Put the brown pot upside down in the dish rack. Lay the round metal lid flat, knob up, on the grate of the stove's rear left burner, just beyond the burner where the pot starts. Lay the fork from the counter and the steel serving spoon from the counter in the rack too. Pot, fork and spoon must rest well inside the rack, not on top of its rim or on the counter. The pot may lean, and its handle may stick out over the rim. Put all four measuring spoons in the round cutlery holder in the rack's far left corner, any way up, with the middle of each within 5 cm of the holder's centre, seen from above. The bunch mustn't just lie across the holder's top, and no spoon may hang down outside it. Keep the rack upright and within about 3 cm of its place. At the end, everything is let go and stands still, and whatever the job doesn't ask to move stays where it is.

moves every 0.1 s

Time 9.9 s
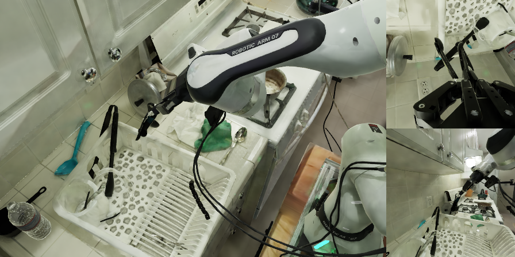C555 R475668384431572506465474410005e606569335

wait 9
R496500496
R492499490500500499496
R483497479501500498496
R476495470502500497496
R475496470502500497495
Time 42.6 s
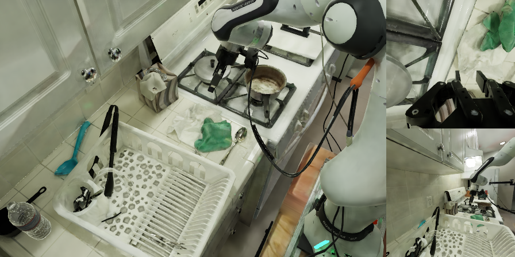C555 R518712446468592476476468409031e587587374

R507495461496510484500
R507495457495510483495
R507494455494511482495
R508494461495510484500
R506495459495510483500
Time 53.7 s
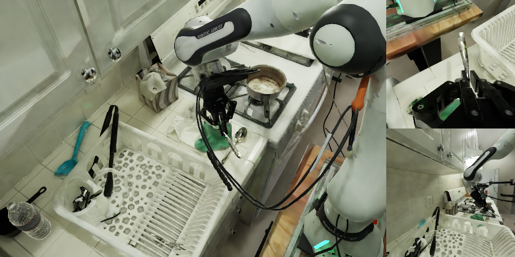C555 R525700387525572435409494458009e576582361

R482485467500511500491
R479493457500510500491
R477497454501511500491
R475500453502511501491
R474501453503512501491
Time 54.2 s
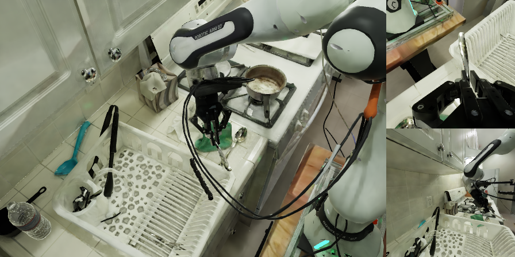C555 R518696373519570432405496469009e577578355

R474501453503512501491
R475500454504513502491
R475502455504513502491
R475503455504514502491
R476504457503513502491
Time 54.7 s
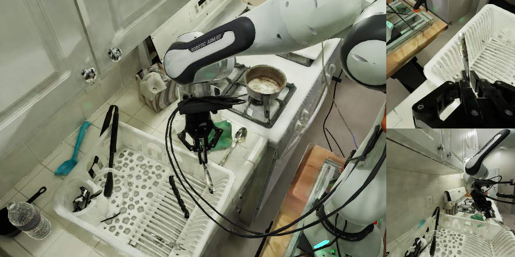C555 R509695358512571431402497480009e579575348

R477509458503515502491
R477514458503516503491
R479517462503516503491
R481523464503516503491
R481528466503517503491
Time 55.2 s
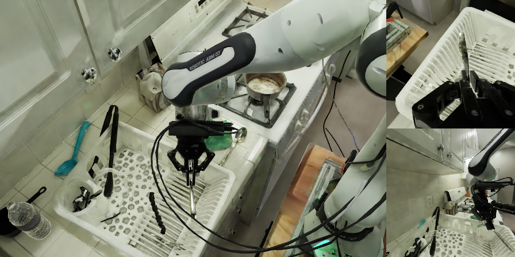C555 R499699342498572431400495498009e579573341

R482531469503518504491
R483535471503518503491
R485537474503517503491
R487537478503514503491
R491537485502510502491
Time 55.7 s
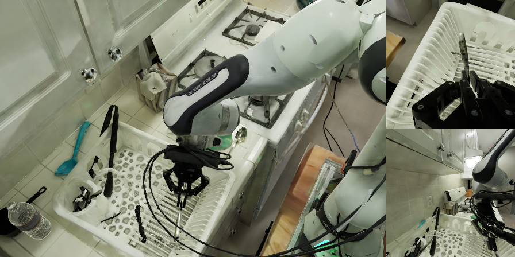C555 R493710331483573434402492517009e577574340

R495536493502506502491
R497533499501504502491
R497530501501503502491
R497525501501502502491
R496521501
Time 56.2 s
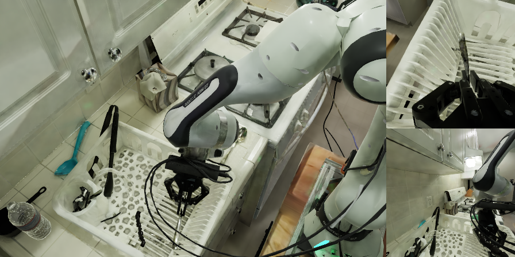C555 R493718329480573435402492520009e572576343

R495519502
R494518502502501502491
R494518502502501502491
R494516501
R494515501
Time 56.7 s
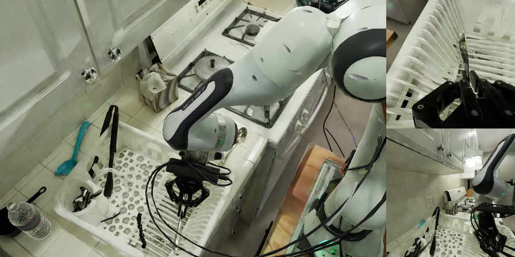C555 R493721329480573435402492520009e570577345

R494514501
R494512502
R495511502
R495510502
R495509502
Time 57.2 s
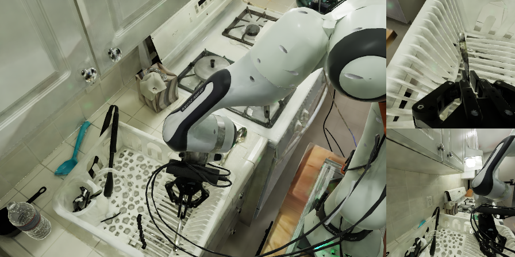C555 R493723329480573435402492520009e569578346

R495509502502501502514
R495509502502501502513
R496508501501501501512
R497506501
R498503501
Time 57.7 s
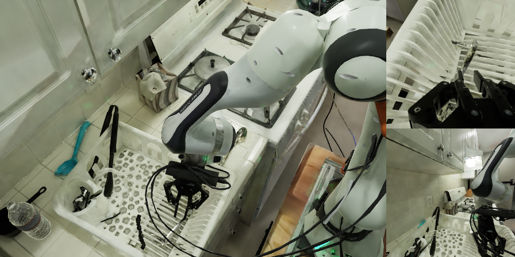C555 R492725329479574436403490521022e568579347

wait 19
R502500499
R502500499
R502500499
R502500499
hold
hold
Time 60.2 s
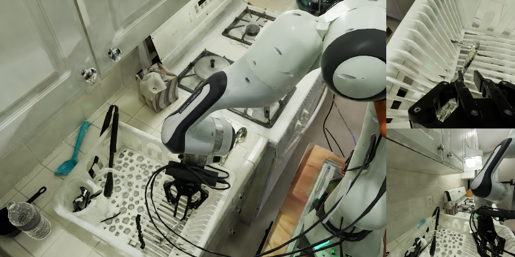C555 R492725330479574436403490521022e568579347

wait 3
R501495503
R502491507
R506480516
R509471525
R515462533502500499500
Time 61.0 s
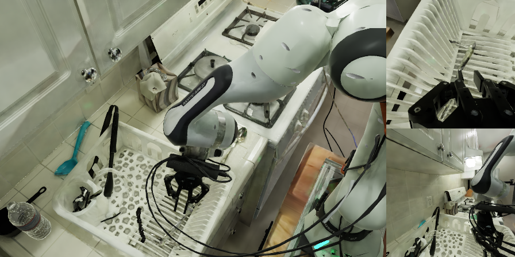C555 R492720334478573436403489522022e572577344

R520456538503501498500
R528452539507504495500
R535450539510506493500
R539458537513507491506
R540467536514507491506
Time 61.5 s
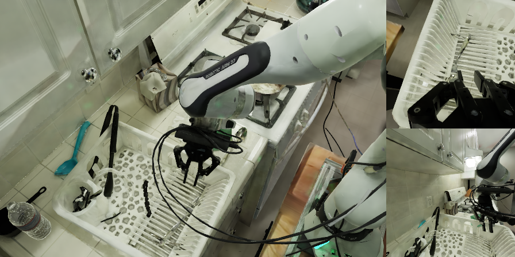C555 R500703348478580444404492526026e586571334

R538476533513507491500
R536488536512507491500
R535497539512507491500
R535503543512508491500
R525505533509506494500
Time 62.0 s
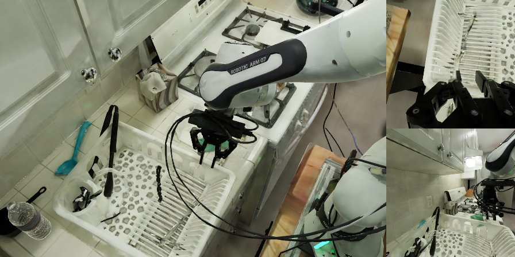C555 R512698360482588457406497534028e596568325

R523508536510506494500
R524510539512506493500
R527512545514507492500
R521510536511505494500
R520513536511505494500
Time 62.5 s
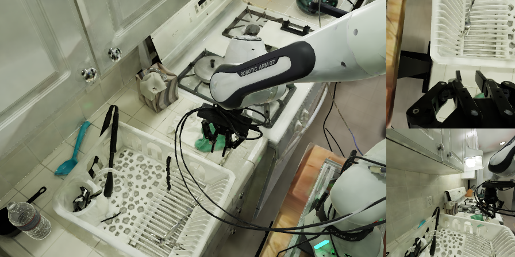C555 R521701371485593467409500540028e598568324

R521517539512506494500
R524521542514507493500
R524527543514507493500
R523532541514507492500
R521536540513506492500
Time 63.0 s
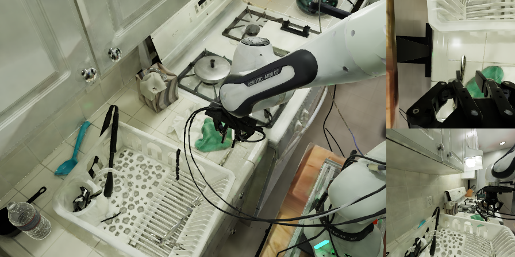C555 R530707383491598483413500549028e597568325

R512530529509504494500
R509530526508503495500
R506528525508503496500
R506527525508503496500
R505526522507503496500
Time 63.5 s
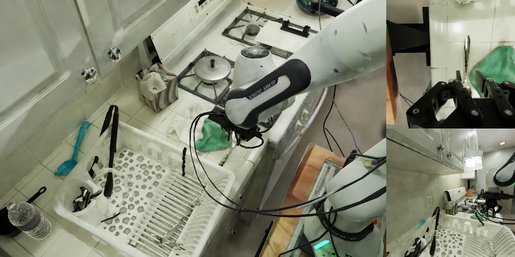C555 R536716391496600492416501554028e593569331

R503523519506502497500
R500520516505501498500
R499517514504501499500
R498515513504500499500
R498514513504500499500
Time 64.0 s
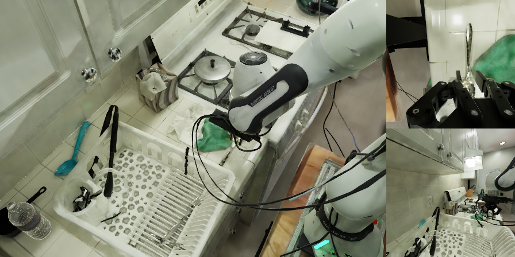C555 R538720394500600496417502556028e590570336

R498514513504500499500
R498514512504500500500
R496512511503500500500
R495510509
R495508507
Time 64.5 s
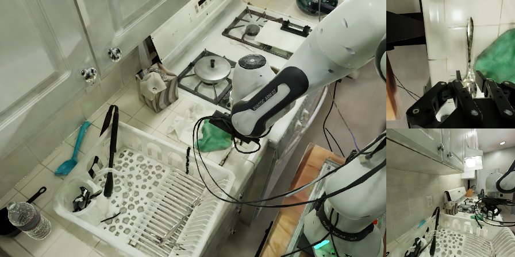C555 R539722396501600498418502557028e589570339

R494507507
R494506508
R494506506
R495505504
R495503503
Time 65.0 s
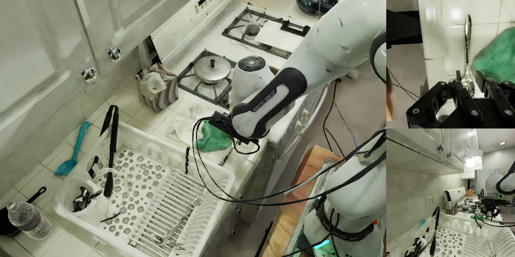C555 R538724397501600500418501557028e588571341

R497501502
R498499501
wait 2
R502499499
R502499499
R502499499
R502499499
R502499499
R502499499
R502499499
R502499499
R502499499
R502499499
R502499499
R502499499
R501499499
R501498500
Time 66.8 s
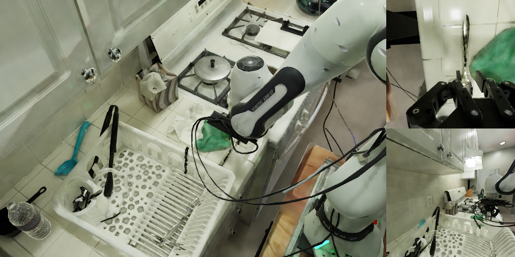C555 R538724398500600500418500557028e588571342

hold
hold
hold
hold
hold
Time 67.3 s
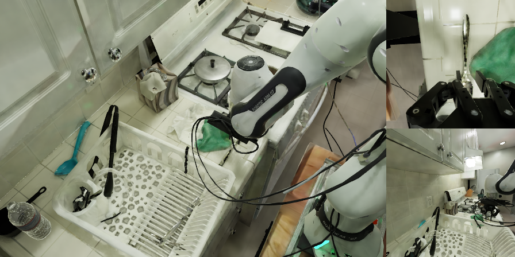C555 R538724398500600500418500557028e588571342

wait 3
R498504499
R497507497
R494517493500498500493
R491526490500497500493
R489532490500497501493
R487535491
R489530494
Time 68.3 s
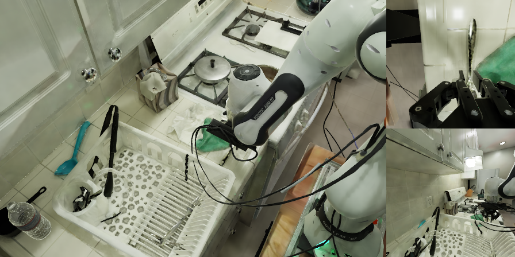C555 R538730395502600500416502554019e586573346

R490524498
R491516500
R490510502
R490508502
R490508502
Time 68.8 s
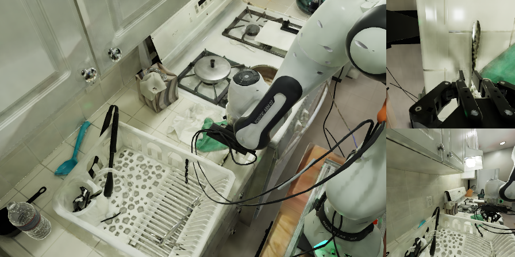C555 R538733394502600499416502554019e584574350

R490508502
R492508501
R495507500499500501482
R497505500499500501482
R498501502500500500485
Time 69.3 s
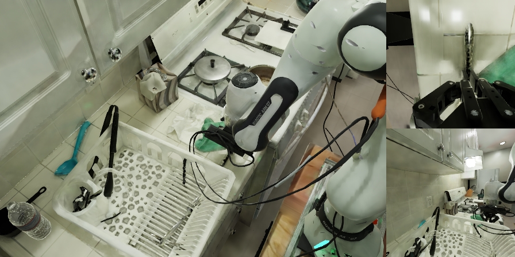C555 R535736394500600499416501554007e582576353

R499498502501500500493
R500498501500500500494
R501498500500500500494
hold
R501498500
R501498500
R501498500
R501494500
R501491500
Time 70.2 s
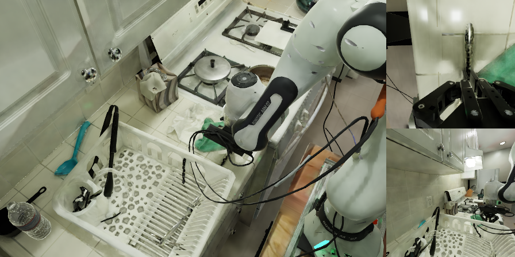C555 R535736395500600499416500555007e582576352

R503480499
R505469497
R509460495
R513454493
R515459491
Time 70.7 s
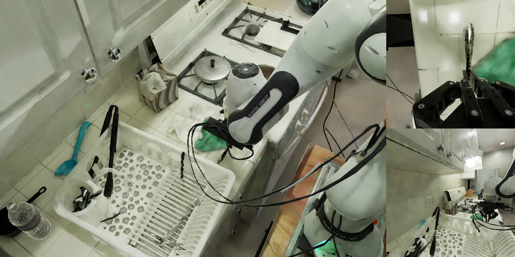C555 R534727395499600499417500555007e586573345

R516467490
R514478490
R512487491
R509492492
R507495492
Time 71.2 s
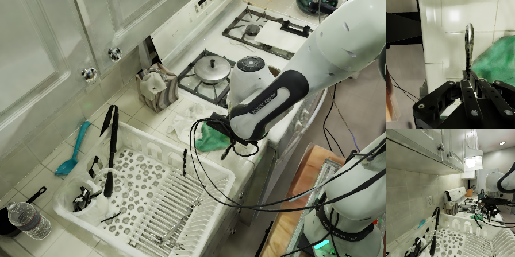C555 R536721394499600500417499555007e590570337

R506496493
R505496495
R504496497
R503497499
R502499500
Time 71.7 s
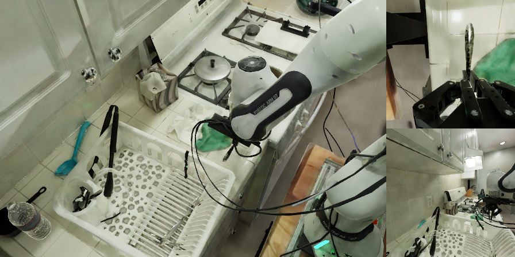C555 R538720393500600499416501554007e591570335

hold
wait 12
R499500502
R498500502
R498499502
R499500502
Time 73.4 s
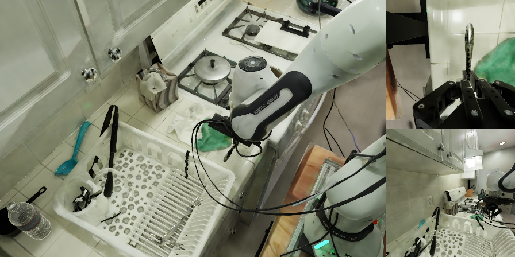C555 R538720393500600499416501554007e591570334

hold
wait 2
R498495501501497500494
R495490500501495500494
R489478500501488500494
R484466498500481500494
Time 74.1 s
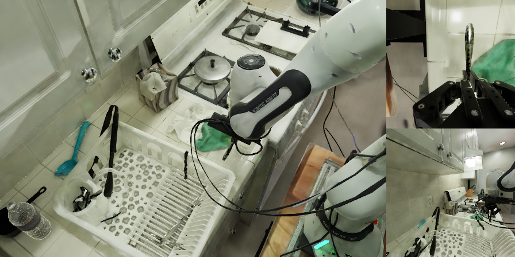C555 R536718394500600500413500548007e591570334

R480455496500476499494
R477448494500474500494
R475448490500473500494
R474451486500473500494
R472459480500473500494
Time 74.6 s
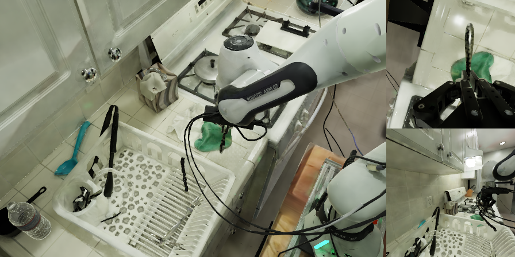C555 R526703393500600501402500517007e595569326

R469465475500473500494
R478476479499480499494
R476483475499481499494
R474487472499481499494
R475489473499483499494
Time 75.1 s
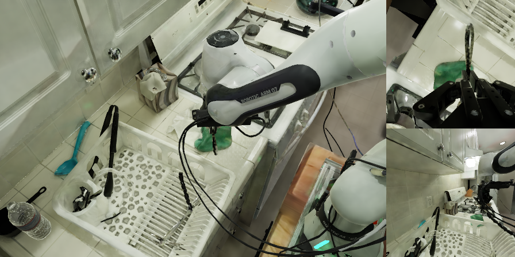C555 R516696386499600502401500490007e596568323

R471492469499483499494
R468495468499483499494
R466497466499482499494
R464499464499482499494
R464500465499481498494
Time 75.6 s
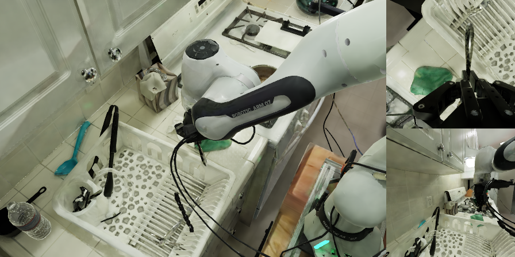C555 R503694375498600502405499468007e594569323

R464501466499481498494
R464506468499480498494
R464510470500479498494
R469512475500481498494
R471520479500480498494
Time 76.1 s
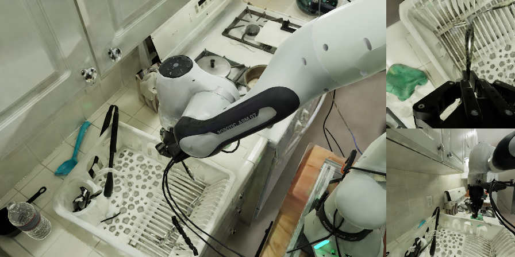C555 R491697363499600500415499447007e587570328

R471528483501479499494
R475527487501481499494
R476534489501481500494
R476538490500481500494
R479535492501483500494
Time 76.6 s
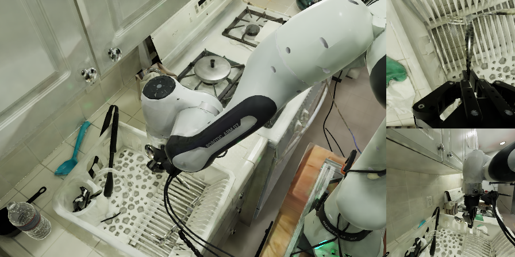C555 R484708358500600500430500429007e577573336

R483535493501488500494
R487531495501492500494
R491527497501494501494
R493523499501496501494
R494516500502497501494
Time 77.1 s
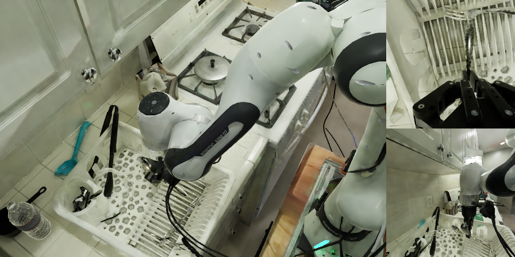C555 R481719357501600498437499423007e569578343

R495513500
R496510500
R496510500
R497510500
R497509499
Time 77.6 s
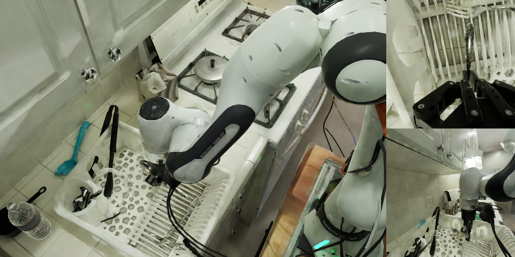C555 R480723357501600498438499421007e566580345

R497508499
R497507499
R497504499
R497502499
R497501499
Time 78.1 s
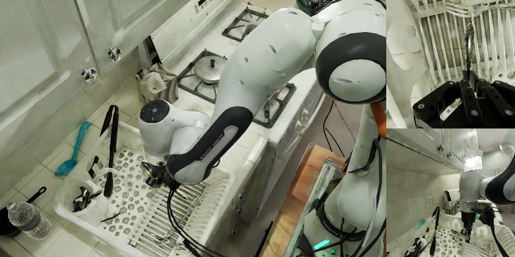C555 R480725357501600498438499421007e565581346

R497500500
R497500500502501501515
R498499499502501500515
R499499499501501500514
R500500500501500500505
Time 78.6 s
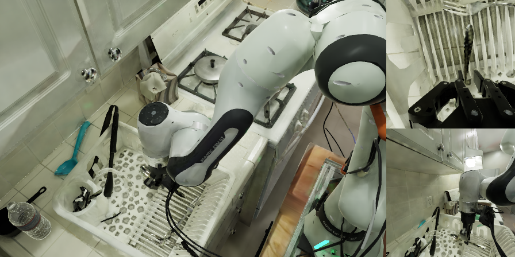C555 R479725357500600500438500422022e564581346

hold
hold
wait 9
R501494499
R501488499
R501472499
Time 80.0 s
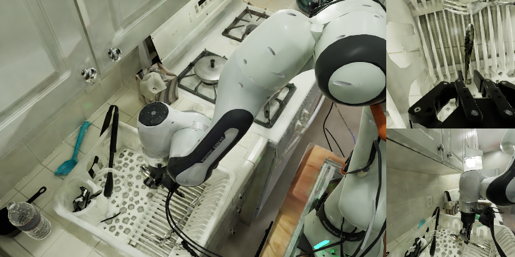C555 R479725357500600501438500422022e565580345

R502457499
R511446501498502502500
R521441504496503503500
R539445509494505507508
R555450512492507511508
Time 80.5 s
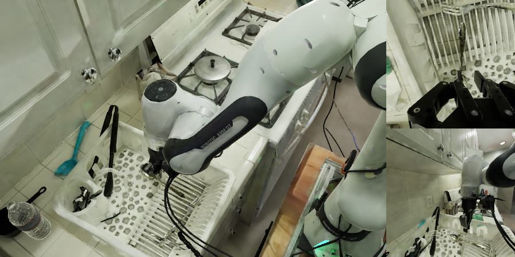C555 R480709359492600496434492425027e576574337

R561460514492507513511
R561466516494508514505
R556472517495508514500
R551476519495508515500
R547479521495508515500
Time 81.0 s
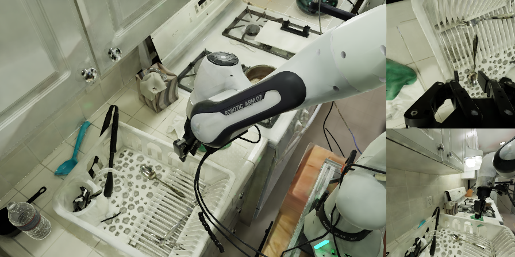C555 R499698367476596488429474435036e595569323

R542481521495508515500
R538483523495509515500
R535485524494509515500
R533486525494509515500
R523489515495506511500
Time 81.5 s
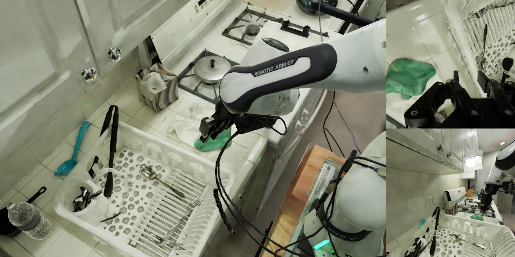C555 R513694379459590488426459447036e607569319

R521489515494506511500
R521489517494506512500
R525488524493508514500
R520490519494505512500
R522491519494506513500
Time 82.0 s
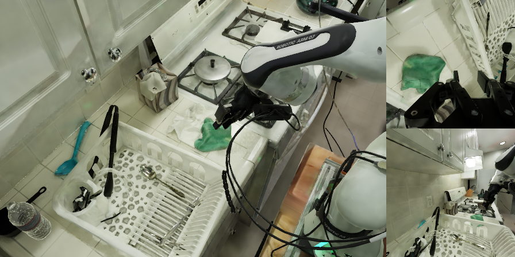C555 R522692389447584489426448457036e612569319

R523492520495507513500
R527493523494509515500
R531495524495510516500
R534497525495511516500
R532499523496511516500
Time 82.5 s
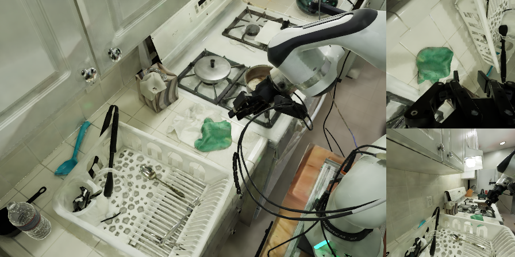C555 R534692399434575493429435471036e614569321

R533503521496511516500
R533507520497512516500
R534509519497512515500
R535513518497512514500
R536514517498513514500
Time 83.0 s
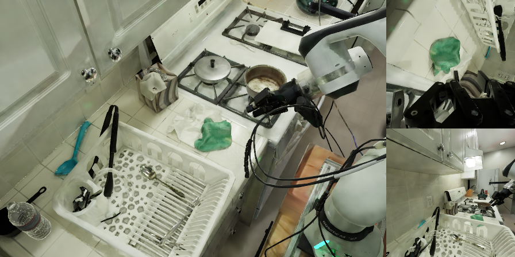C555 R549696406423564501437424485036e616569325

R537516517499513514500
R538518517499513514500
R539518517499514514500
R540519519500514514500
R528513518501510510500
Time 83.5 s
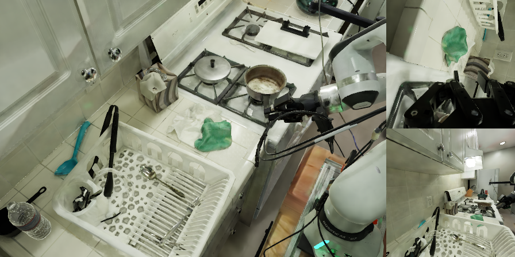C555 R563703409416552514447415499036e612570335

R528515521501511510500
R526515523501512510500
R527516522501513511500
R525519522502515511500
R521519522502515510500
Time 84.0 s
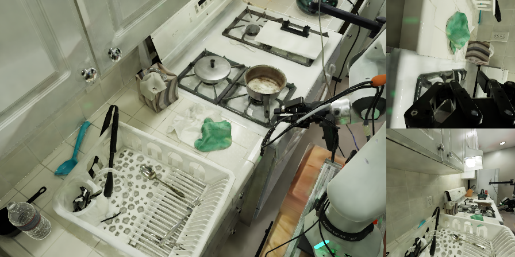C555 R572708413413542527458409508036e605572350

R516518521502515509500
R511513518503511507500
R507510517503510507500
R504508516504509507500e493516530
R502507517504510507500e495515528
